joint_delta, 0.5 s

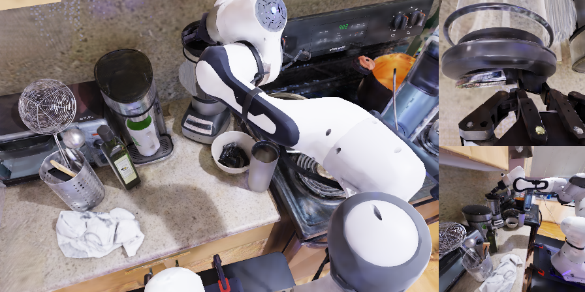R joints 82 -66 -84 -111 -58 149 -10, 695 -213 390, 80 25 -54, -30 95 0, 28. Camera -12 -60 832, 57 -18 -80, -31 -95 0

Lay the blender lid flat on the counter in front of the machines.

R388478561391522483475472
